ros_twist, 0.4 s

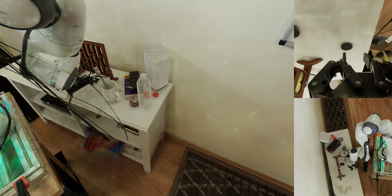R 314 228 41, -12 60 -79, -99 -14 5, 49. Camera 182 -577 570, 50 52 -70, 69 -72 -4

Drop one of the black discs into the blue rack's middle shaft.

twist: {linear: {x: 0.001, y: 0.001, z: -0.029}, angular: {x: 0.00, y: 0.00, z: -0.01}}
gripper: {position: 0.049}
